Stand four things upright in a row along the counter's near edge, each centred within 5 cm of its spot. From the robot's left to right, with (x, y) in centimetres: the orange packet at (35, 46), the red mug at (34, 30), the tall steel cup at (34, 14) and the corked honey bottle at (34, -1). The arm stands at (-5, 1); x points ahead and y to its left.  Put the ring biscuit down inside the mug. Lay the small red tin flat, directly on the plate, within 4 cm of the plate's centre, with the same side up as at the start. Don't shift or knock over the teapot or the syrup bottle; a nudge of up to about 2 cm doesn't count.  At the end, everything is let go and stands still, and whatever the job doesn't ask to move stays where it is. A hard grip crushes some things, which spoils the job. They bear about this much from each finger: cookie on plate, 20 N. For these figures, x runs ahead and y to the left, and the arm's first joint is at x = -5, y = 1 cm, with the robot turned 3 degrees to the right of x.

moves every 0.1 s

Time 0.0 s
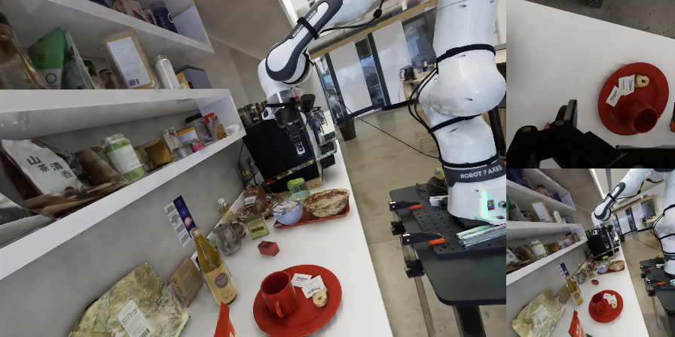C511 R528547452499596473494473404088e634452418

R494506493501495501462
R489512487502490501462
R477524474503481503464
R468534465505474504475
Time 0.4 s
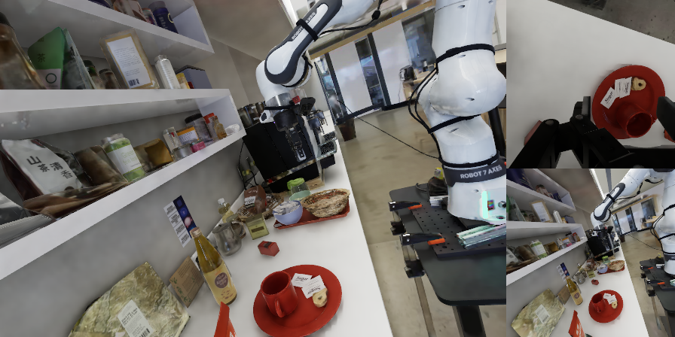C511 R525550447501597474504474404060e631452418

R460543456506466505485
R455549451507462505500
R453551450507458505500
R452551451508457505500
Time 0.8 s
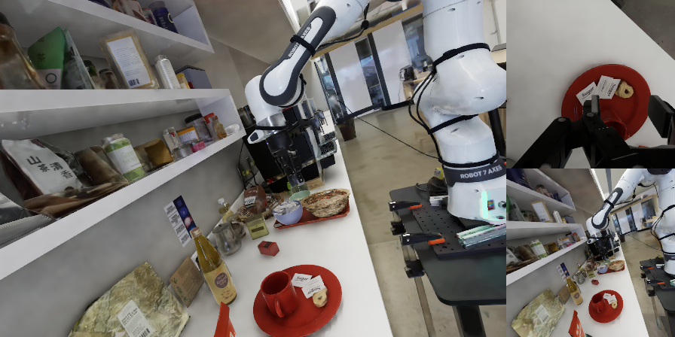C511 R514564431504598481541481411050e620453418

R451550453508456506500
R449548455508456506500
R446547455508456506500
R444548454508456506500
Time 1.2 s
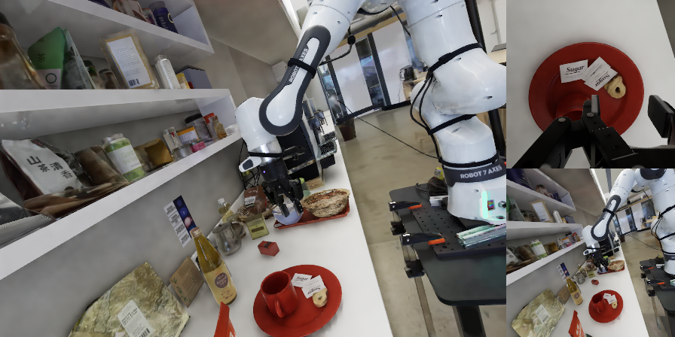C511 R502578415504599490576490435050e604456416

R445546456508459505500
R447544458507461505500
R454536466506468504500
R460529473505475504500
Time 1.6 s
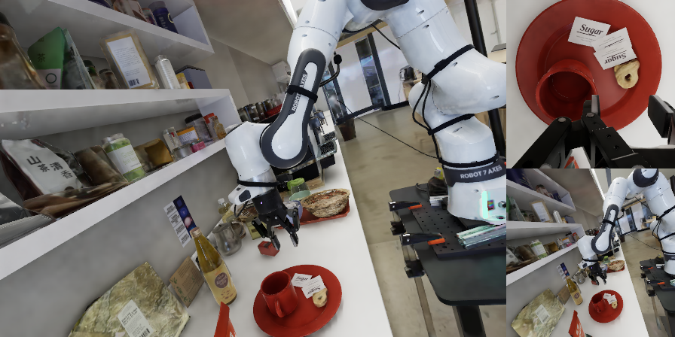C511 R491591401502600498594497467050e590461412

R471517486503484503500
R480507494502491502500
R486500500501495502500
R489496502501496502500
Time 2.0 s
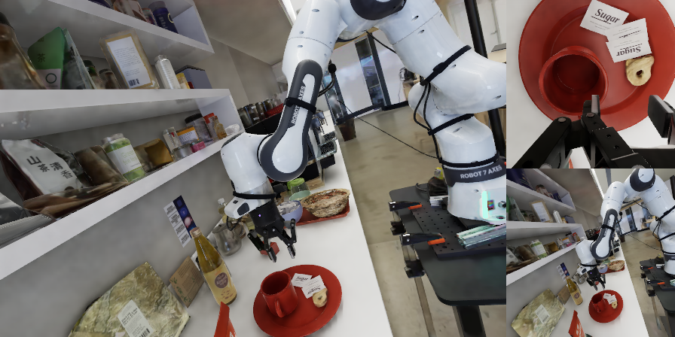C511 R487595398501600499597499475050e584464411

R491496502501497502500
R492496502
R493498501
R495499501
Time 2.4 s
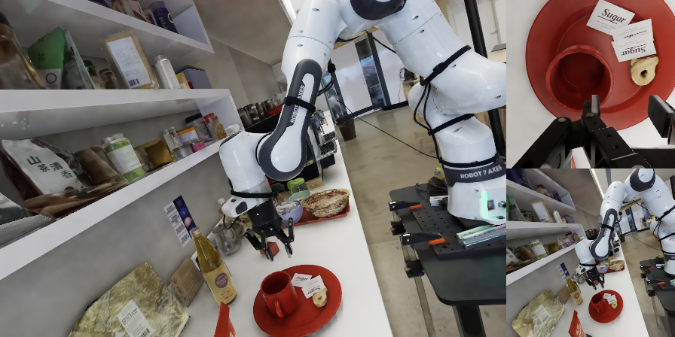C511 R485594399500600500597500477050e584464411

R497501501
R499501501
hold
hold
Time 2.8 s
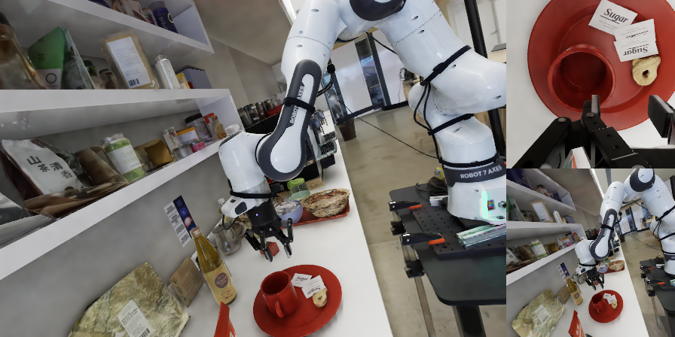C511 R485594399500600500597500477050e584465411

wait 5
R498509499
R496518498
R494530497
R493539497
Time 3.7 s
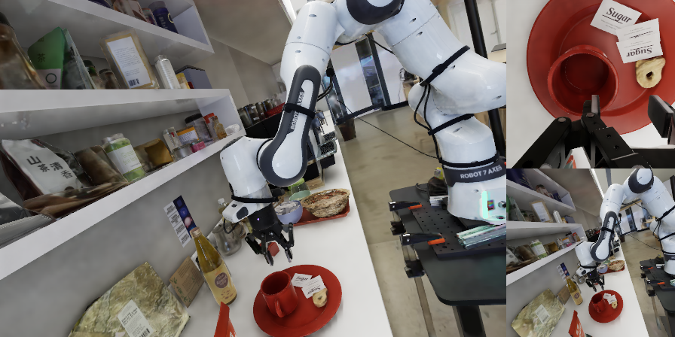C511 R484599399499600500597501477050e581466411

R494541497
R495539498
R497533498
R499528499
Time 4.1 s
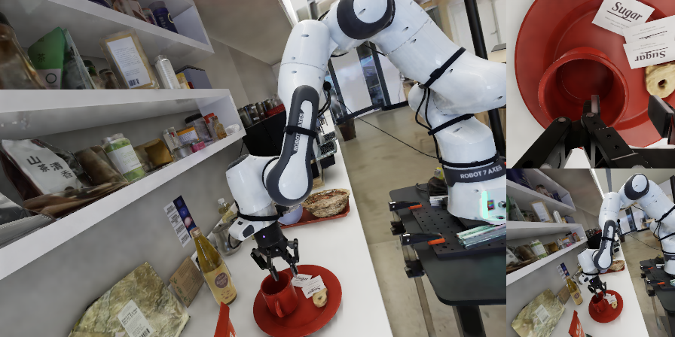C511 R484610398500600500598500478050e575471410

R500523499
R501520499
R502516499
R503513499
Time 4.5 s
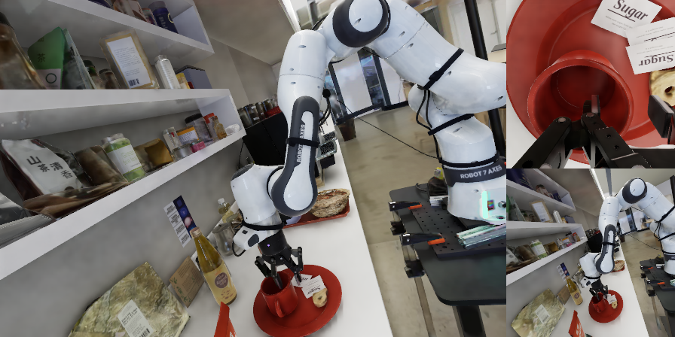C511 R484617398500600500598500478050e572474410

R503508499
R502504499
R502501499
hold
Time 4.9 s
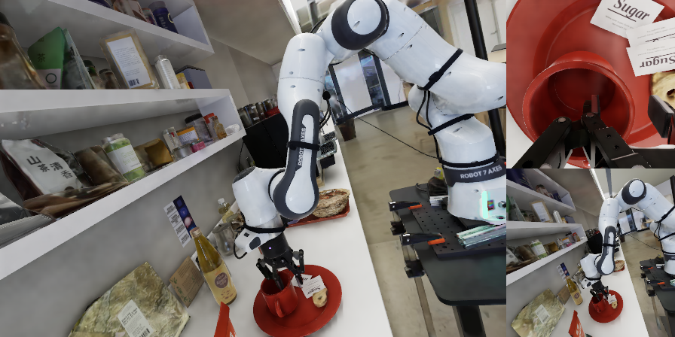C511 R484618398500600500598500478050e571475410

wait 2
R502500499
R502500499
R502500500
R502500500
R502500500
R502500500
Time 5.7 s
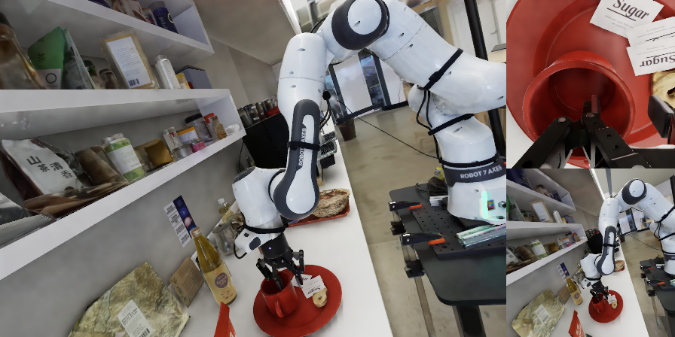C511 R484618398500600500597500477050e571475410

R502500500
hold
hold
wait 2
R501499500500500500460
